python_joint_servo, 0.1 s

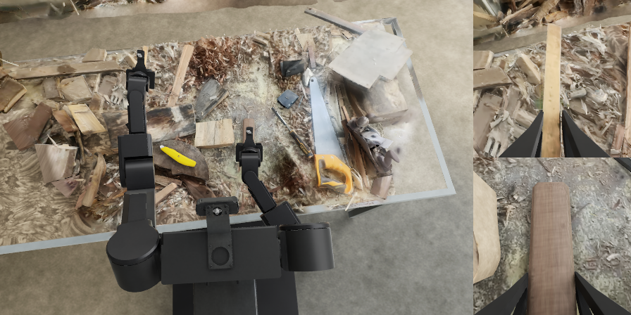R joints -5 3 29 -96 1 -33 64, 415 -99 17, 60 -3 -80, -6 -100 -1, 47. L joints 49 -11 -5 46 -1 -8 -48, 706 300 131, 72 10 -69, -6 -98 -21, 19. Camera -18 -45 1292, 29 0 -96, -5 -100 -1
right.servo_j([-0.093, 0.044, 0.502, -1.674, 0.014, -0.569, 1.113])
right.gripper.move(0.047)
left.servo_j([0.855, -0.187, -0.091, 0.796, -0.013, -0.144, -0.832])
left.gripper.move(0.019)

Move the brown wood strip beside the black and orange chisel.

right.servo_j([-0.087, 0.067, 0.501, -1.752, 0.036, -0.567, 1.192])
right.gripper.move(0.003)
left.gripper.move(0.000)
